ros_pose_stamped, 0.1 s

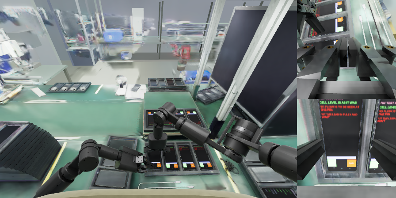R 489 -51 37, 5 -1 -100, 2 -100 2, 76. L 401 -13 89, 9 -71 -70, -98 4 -17, 2. Base. Camera 113 0 753, 80 0 -61, 0 -100 0
right_pose: {position: {x: 0.4889, y: -0.0514, z: 0.0374}, orientation: {x: 1.000, y: 0.012, z: 0.024, w: 0.007}}
right_gripper: {position: 0.0759}
left_pose: {position: {x: 0.4006, y: -0.0133, z: 0.0886}, orientation: {x: 0.613, y: -0.687, z: 0.322, w: 0.219}}
left_gripper: {position: 0.0024}
base: {forward: 0.0000, left: 0.0000, turn_left: 0.000}

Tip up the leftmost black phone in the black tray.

right_pose: {position: {x: 0.4874, y: -0.0512, z: 0.0383}, orientation: {x: 1.000, y: 0.011, z: 0.003, w: 0.003}}
right_gripper: {position: 0.0772}
left_pose: {position: {x: 0.4008, y: -0.0134, z: 0.0886}, orientation: {x: 0.613, y: -0.687, z: 0.323, w: 0.219}}
left_gripper: {position: 0.0037}
